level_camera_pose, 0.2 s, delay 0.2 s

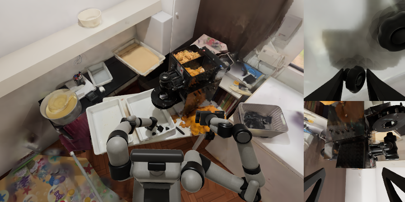R 270 763 417, 5 63 77, -100 2 5, 89. L -55 1297 574, -21 97 10, -43 0 -90, 35. Camera 1324, -2 84 54, 100 2 0
R568691354505563577400502505089 L486824394479597510457500410035

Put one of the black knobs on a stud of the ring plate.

L489823401482597518431501428029
